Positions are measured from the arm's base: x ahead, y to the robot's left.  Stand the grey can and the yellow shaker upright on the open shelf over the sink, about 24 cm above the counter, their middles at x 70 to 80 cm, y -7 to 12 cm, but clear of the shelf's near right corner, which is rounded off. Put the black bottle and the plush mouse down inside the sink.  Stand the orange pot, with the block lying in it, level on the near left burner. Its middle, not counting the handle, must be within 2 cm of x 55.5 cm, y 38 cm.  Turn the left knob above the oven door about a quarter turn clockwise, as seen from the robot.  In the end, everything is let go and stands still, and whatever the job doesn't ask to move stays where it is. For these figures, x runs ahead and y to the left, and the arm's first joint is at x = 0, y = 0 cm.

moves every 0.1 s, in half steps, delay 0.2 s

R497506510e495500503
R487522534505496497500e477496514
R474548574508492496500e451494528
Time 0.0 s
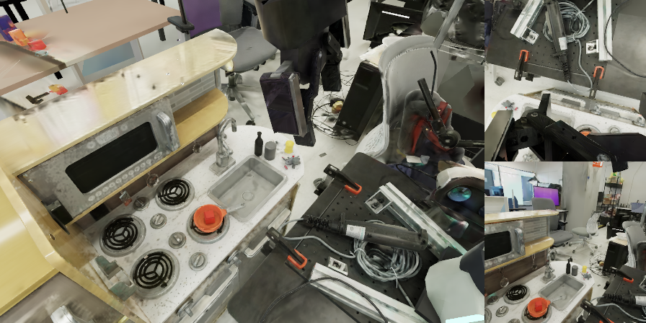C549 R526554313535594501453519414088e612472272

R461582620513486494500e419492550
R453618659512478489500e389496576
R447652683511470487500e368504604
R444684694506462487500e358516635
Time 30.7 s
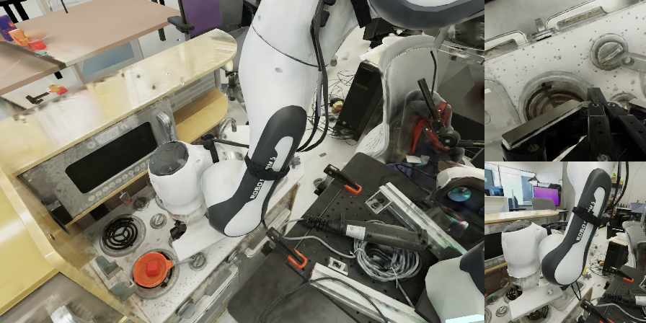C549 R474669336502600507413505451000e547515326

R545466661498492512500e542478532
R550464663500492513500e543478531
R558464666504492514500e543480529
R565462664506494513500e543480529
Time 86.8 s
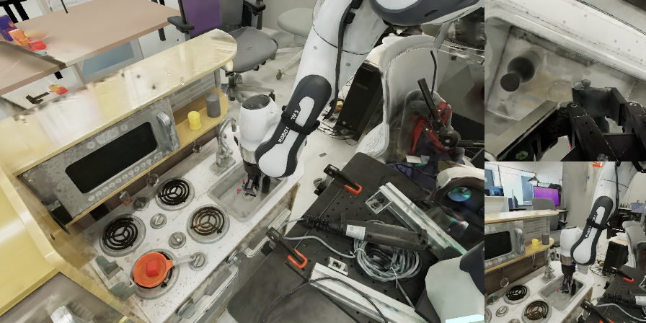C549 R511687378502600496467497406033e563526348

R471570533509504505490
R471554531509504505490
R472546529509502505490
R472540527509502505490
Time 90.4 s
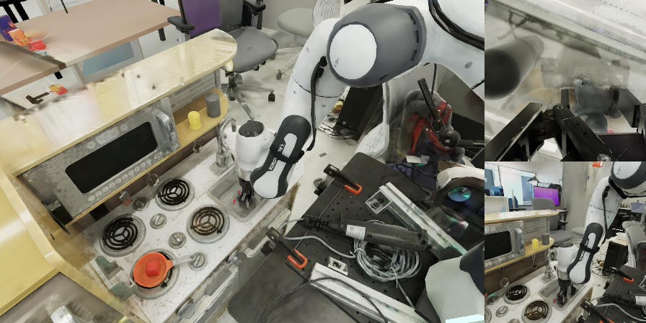C549 R506705382500600500465500406054e557545349

R503498497
R503498499
hold
hold
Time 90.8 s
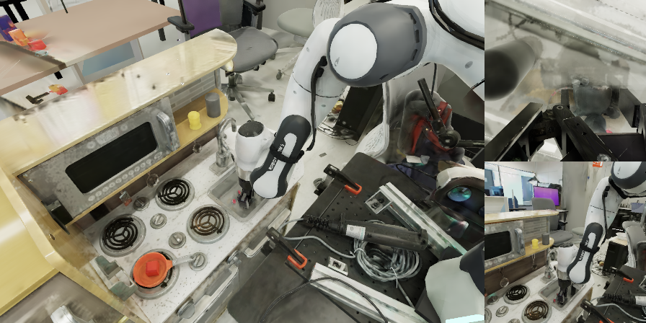C549 R506705382500600500465500406054e557545349

hold
hold
R501456498
R501412498
R503372499
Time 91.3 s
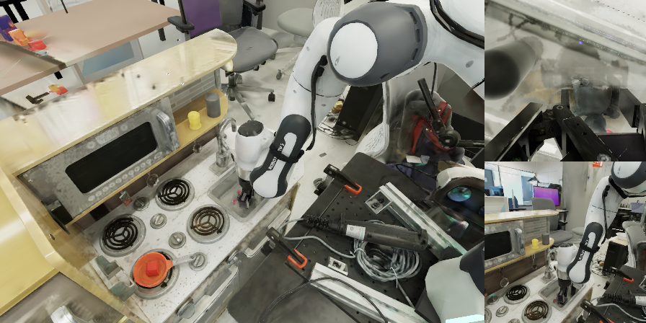C549 R507705382500600500465500406054e558542349

R504348499
R509336497
R513336494
R511336493
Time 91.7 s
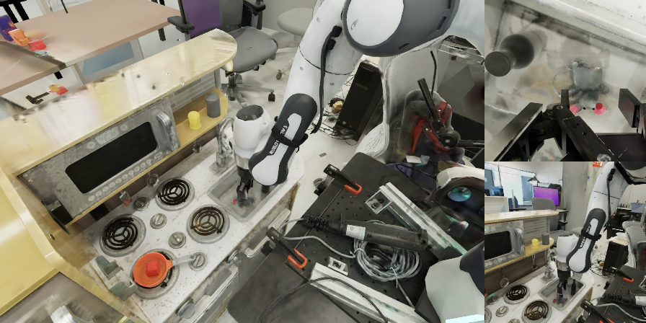C549 R505687383500600500465500406054e561529347

R506338494
R501336498
R496334501
R496382499
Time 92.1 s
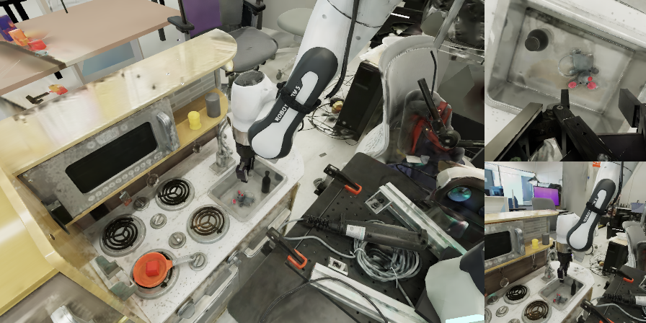C549 R505663384501600501465501406054e568511343

R499430497
R500474494
R496500492
R491508495
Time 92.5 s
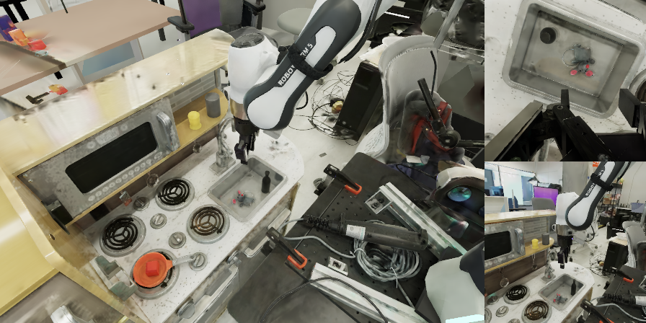C549 R506647384502600501466502406054e573500338

R487506500496502505500
R486504504
R486502504
R487502506
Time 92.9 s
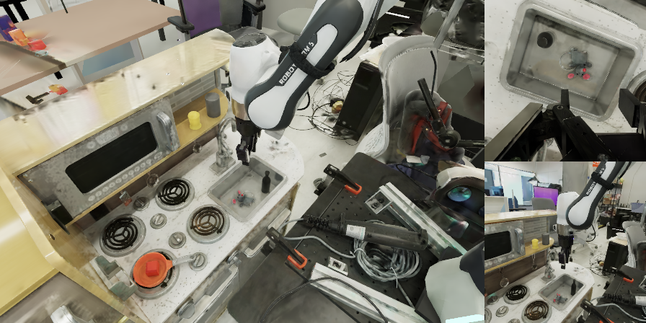C549 R506648383502600499465500406054e573500337

R487504506
R491504508
R494504506
R495504503
